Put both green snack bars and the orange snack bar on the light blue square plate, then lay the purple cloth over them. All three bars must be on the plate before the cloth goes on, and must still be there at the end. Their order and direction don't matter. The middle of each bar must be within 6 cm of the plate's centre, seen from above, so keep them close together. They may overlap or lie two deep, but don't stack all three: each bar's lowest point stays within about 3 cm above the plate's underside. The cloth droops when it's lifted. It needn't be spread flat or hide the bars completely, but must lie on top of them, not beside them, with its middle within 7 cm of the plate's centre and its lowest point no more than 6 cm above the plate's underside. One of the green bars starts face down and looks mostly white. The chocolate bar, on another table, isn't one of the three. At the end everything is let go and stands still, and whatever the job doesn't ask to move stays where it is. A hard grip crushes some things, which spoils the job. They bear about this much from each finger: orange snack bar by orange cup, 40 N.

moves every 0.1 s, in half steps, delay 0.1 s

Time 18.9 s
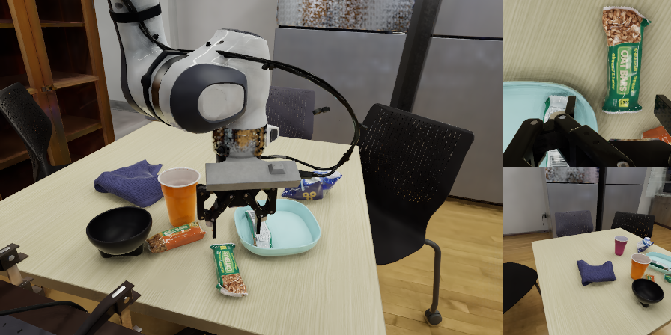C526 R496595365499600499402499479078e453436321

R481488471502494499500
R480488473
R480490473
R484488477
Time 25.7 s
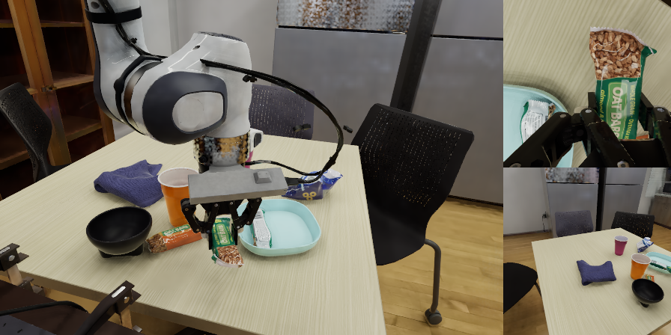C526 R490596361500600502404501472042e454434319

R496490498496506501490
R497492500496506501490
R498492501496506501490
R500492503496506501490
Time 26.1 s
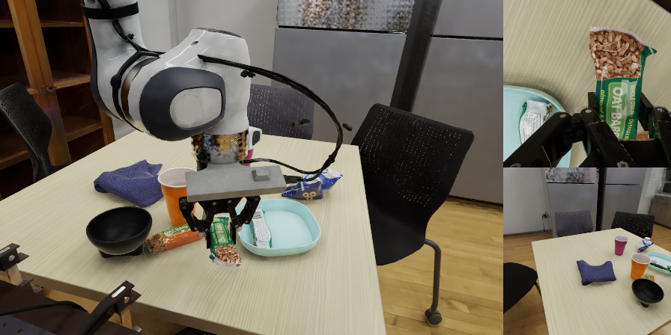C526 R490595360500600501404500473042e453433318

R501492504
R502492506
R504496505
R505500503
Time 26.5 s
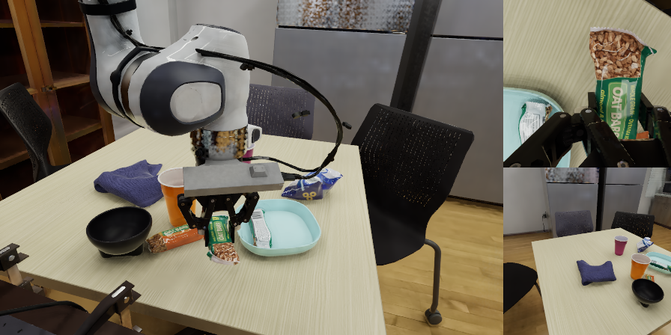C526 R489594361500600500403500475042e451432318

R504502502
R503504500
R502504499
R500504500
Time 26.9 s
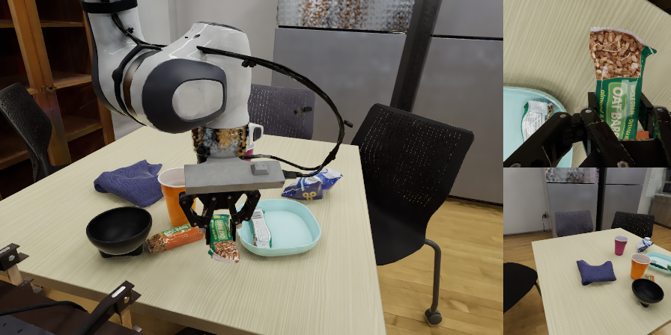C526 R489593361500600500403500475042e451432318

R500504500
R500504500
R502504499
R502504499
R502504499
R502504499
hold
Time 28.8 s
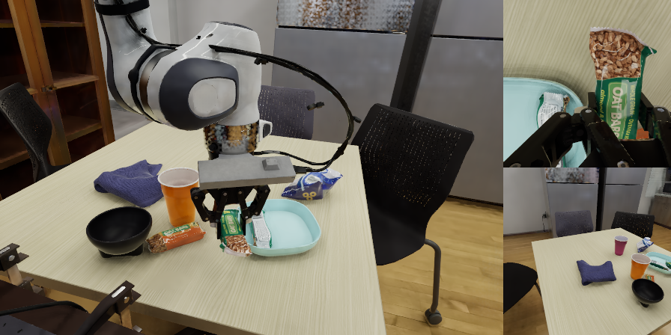C526 R496593366501600501403501476042e453434320

R573502559497504503490
R576502564497506503490
R578502565497506503490
R577504568
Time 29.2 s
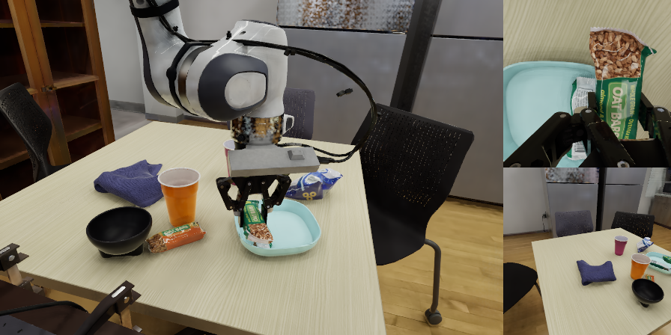C526 R505592374501600501402501478042e456438322

R554506549
R554506549498504501490
R556506552
R565504560
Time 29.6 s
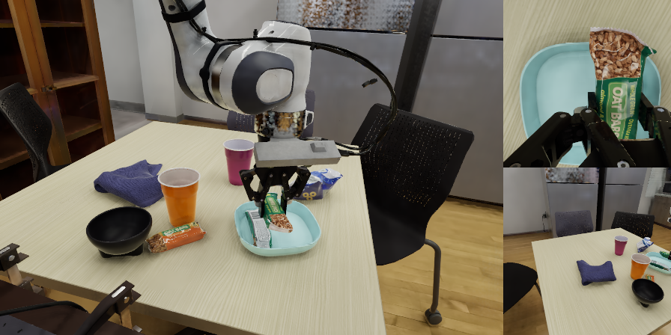C526 R515592381501600501402501480042e459443325

R568522563498504501490
R564542561
R555556553497504503490
R535566539
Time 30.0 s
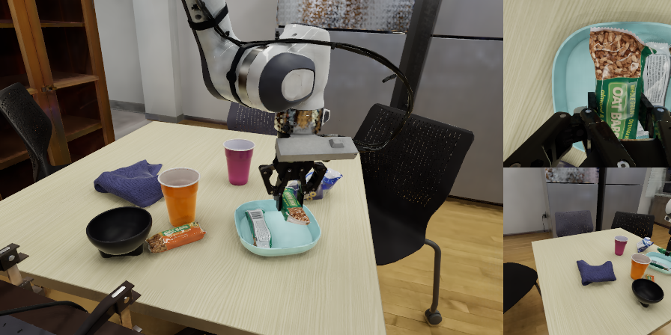C526 R525594389501600501402501482042e463449328

R519566529
R507558520
R501546517
R500532516
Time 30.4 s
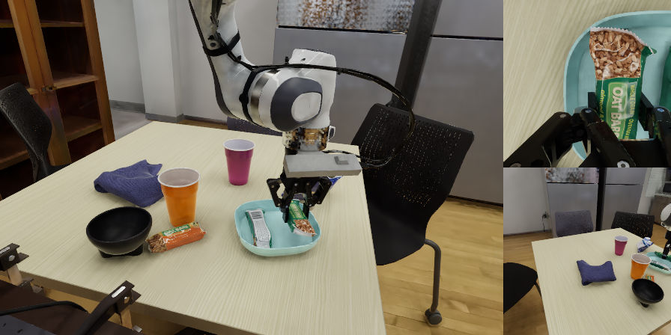C526 R528603391500600499402500483042e467458332

R500524516
R497520515
R496518514
R496520514
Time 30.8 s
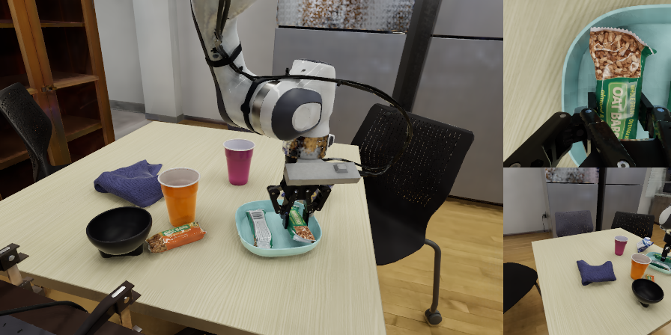C526 R529607392500600498402500482042e468462334

R496520514
R496516514
R496510514
R496506514
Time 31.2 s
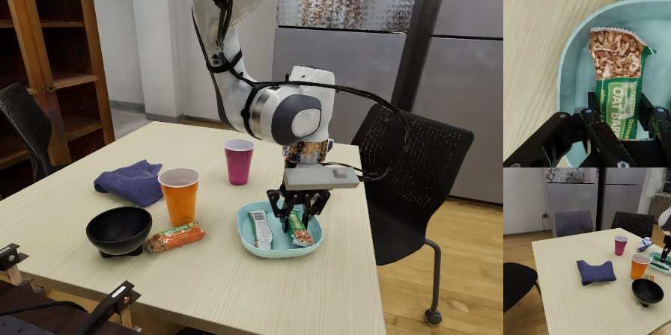C526 R529610391500600498402499482042e468463334

R497502515
R496500514506502501514
R495502512506502501512
R495502509503502500512
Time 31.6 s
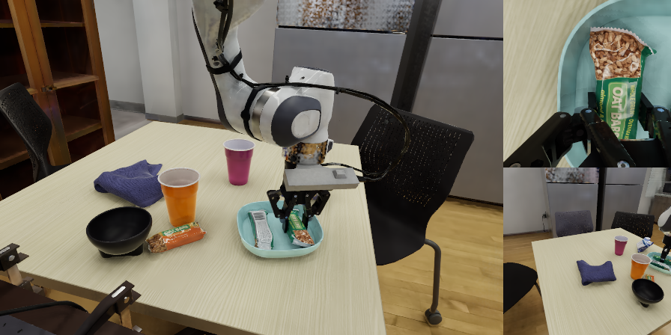C526 R529610393500600499402500482049e469464335

R495500504501502502505
R497500503
hold
hold
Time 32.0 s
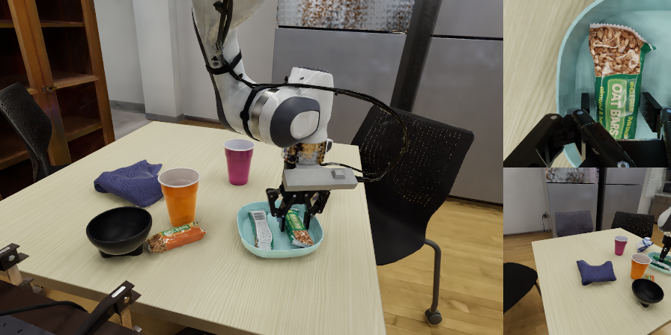C526 R528610393500600500401500483054e469464334

hold
hold
hold
hold
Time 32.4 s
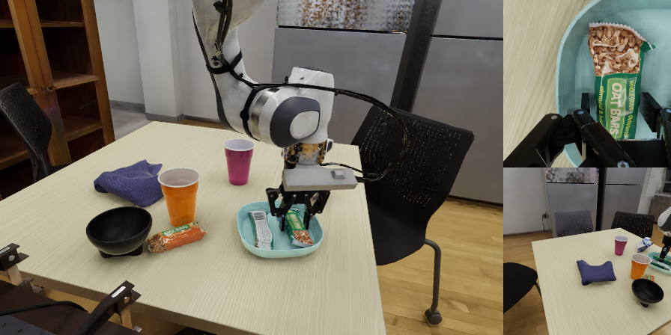C526 R529610393500600500401500484054e468463334

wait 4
R496468498
R495436497
R475404482501510502500
R453380466504522505500
R427394444505532506500
R407418426505538506500
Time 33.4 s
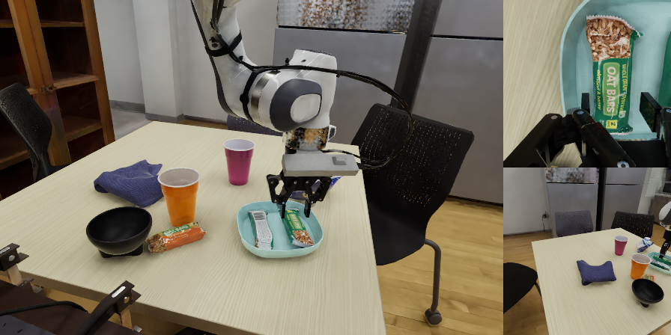C526 R527599394499600503400499491054e466456331

R405446423505538506500
R402466423507540505500
R402478426508542504500
R408482430507540502500
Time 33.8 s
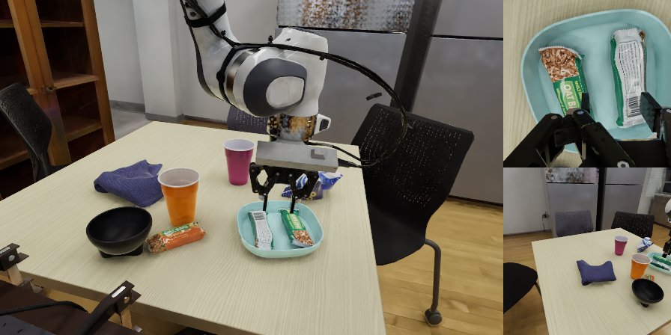C526 R516594387495600506400495506054e461446327

R405480436507540502508
R402478441508540504508
R408476449508538504506
R406476453508540504500
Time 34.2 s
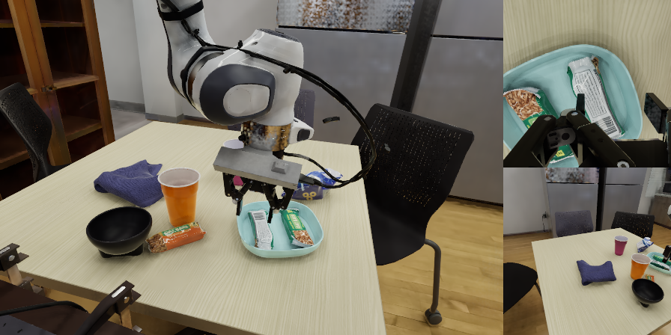C526 R503595380494599510404491525062e458440324

R405476457508542504500
R410478460508538501500
R407478466508538501508
R406478471507540502508
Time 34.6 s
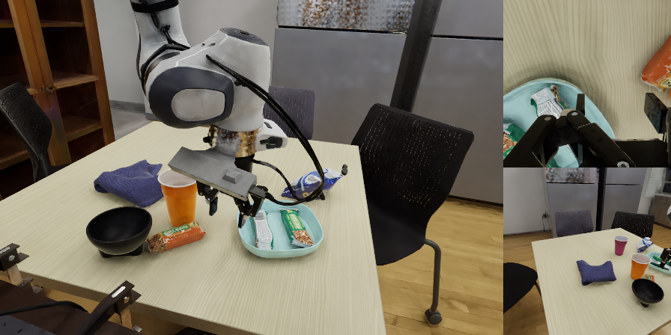C526 R488594377493598517411486544063e456436320

R413480473507538502506
R423480476506536501500
R436480476504532499500
R448482475503528500500
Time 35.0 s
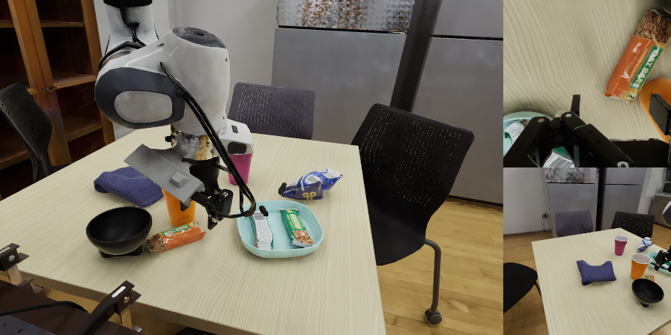C526 R476594377493598521419482557070e455435319

R460484476503524500500
R471486477502520499500
R476490478502516499500
R481494480500514497500
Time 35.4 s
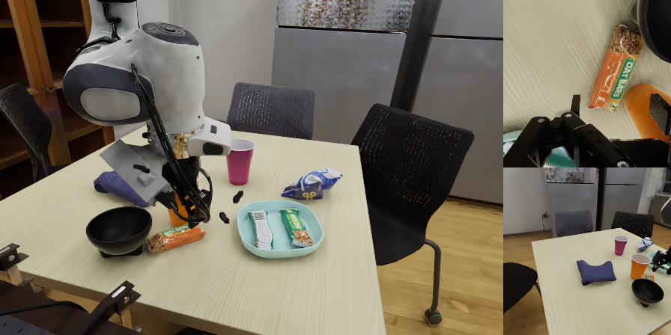C526 R469592376494597524426480564070e457434317

R482496481500514497500
R483498483500514497500
R483498483500514497500
R489498483500510497500
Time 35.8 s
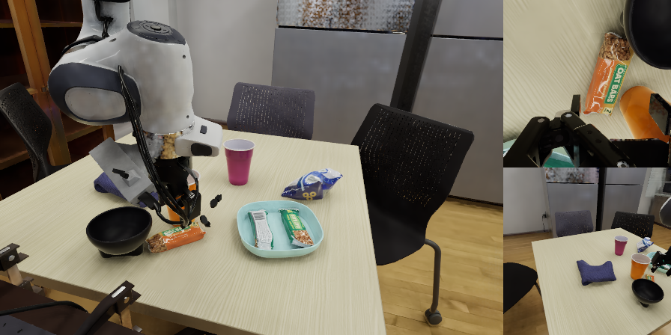C526 R465592376495597525430479568070e459435315

R493498482500508497500
R496498483500506497500
R499496483
R500496484
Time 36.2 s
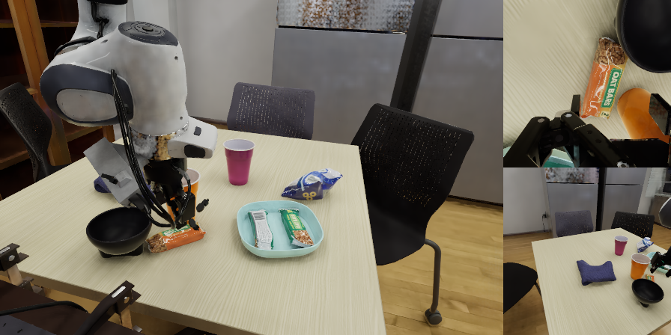C526 R464592376495596526432478570070e461436315

R500496484
R501496486
R503496485
R501496486
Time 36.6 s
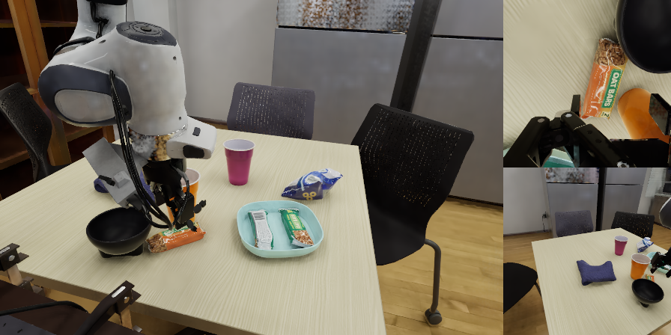C526 R464592375496597526432478570070e462436314

R501498489
R501498494
hold
hold
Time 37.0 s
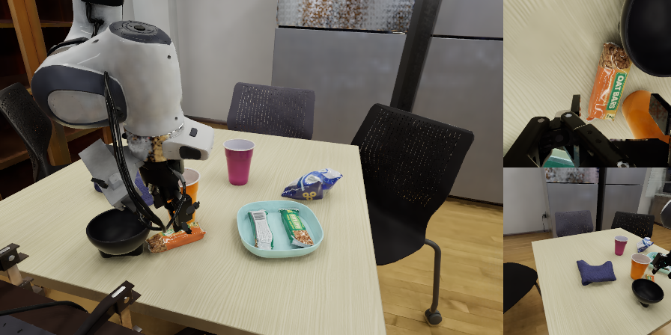C526 R464592374497597525433479571070e462436314

R503498503
R501498502
hold
hold
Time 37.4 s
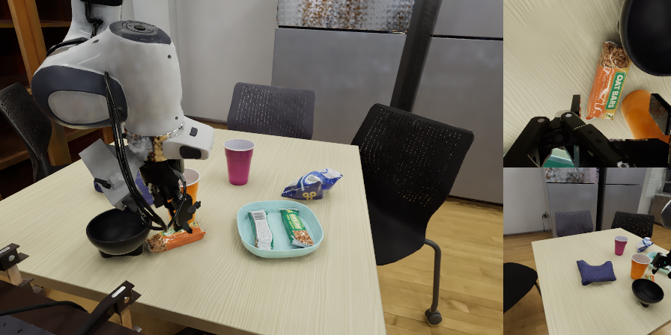C526 R464592374497597526433479571070e462436314

hold
R501508504
R503518510
R503528516499498498500
R504536520
R503544526
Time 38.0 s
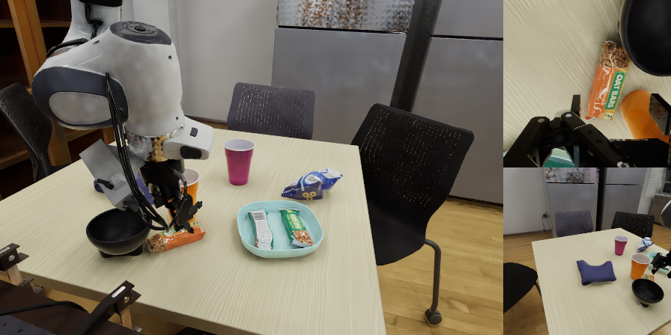C526 R464593374497597526432479570070e463437315

R503548529
R505552527
R506554526500498500500
R508556522
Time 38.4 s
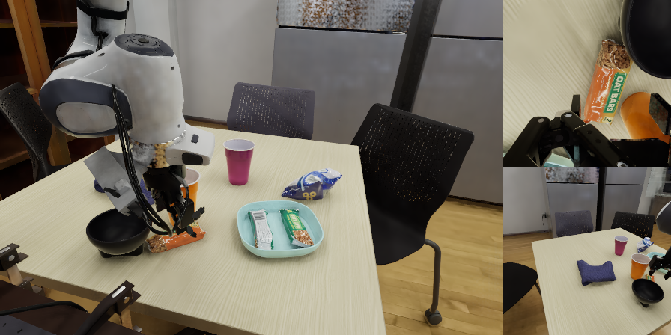C526 R464596377497597526431479570070e465440318

R508558519
R508558516
R509560514
R509558511
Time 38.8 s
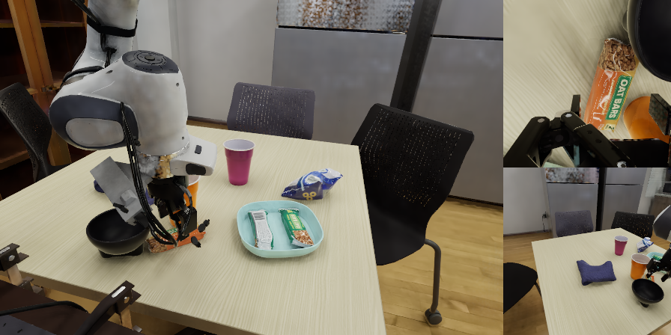C526 R464601378496597526431479569070e469446320

R509558511
R508546509
R506536508
R508526506
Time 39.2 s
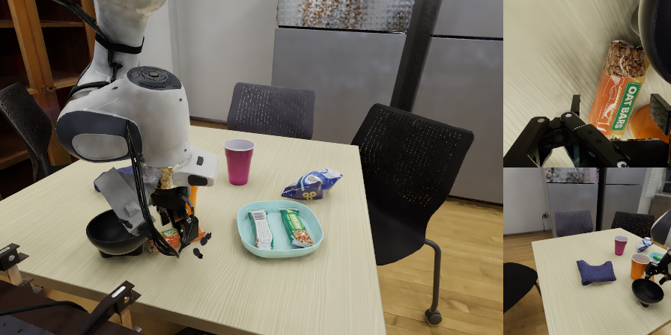C526 R464607379496597526431479570070e472451322

R507520505
R507518505499498498460
R507518502499498498460
R505516503499498498460
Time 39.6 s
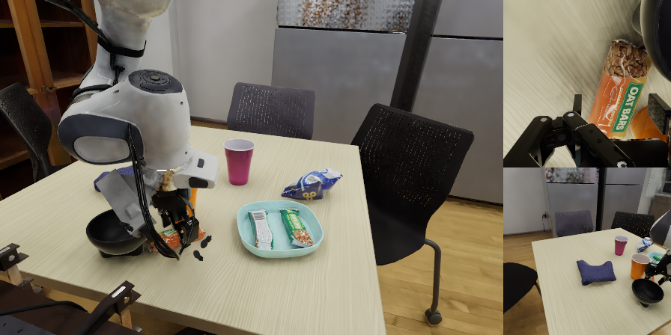C526 R465608379496597526432479570056e473453322

R503514503499498498460
R501508502499498498460
R500506500499498498461
R500506497498498501461
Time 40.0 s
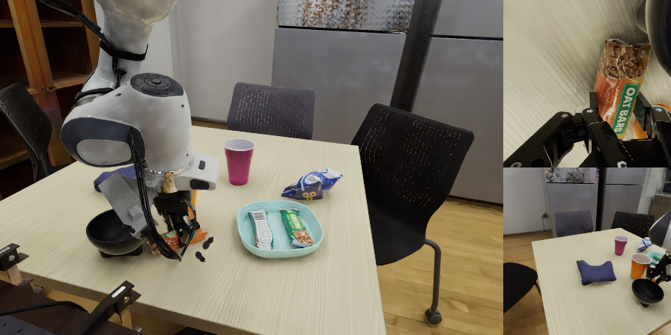C526 R465609380497597526431479570039e473454323

R500506497498500501461
R500506497
R500506497
R500506497
R500506497
R513494481
R526484465
R538462458
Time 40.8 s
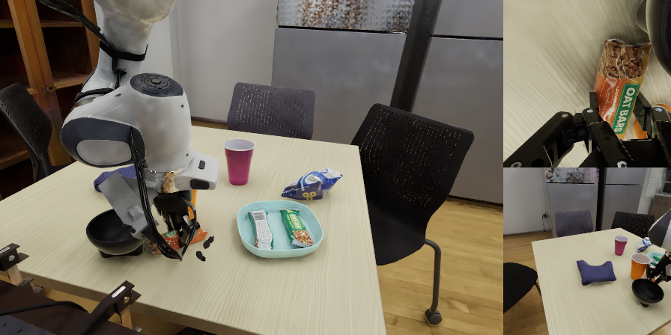C526 R466609380497597526431479569039e473453323

R547442450
R543422454
R535402463
R520404471
